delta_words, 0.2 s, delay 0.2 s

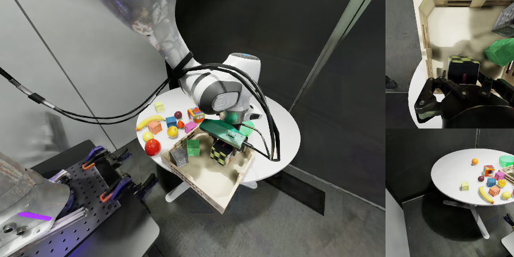R 124 409 336, 0 100 0, -76 0 65, 88. Camera 468, -1 65 76, 100 2 0

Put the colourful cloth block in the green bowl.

R left 3 up 16 near 2 tipnear 1 tipleft 1 close 1
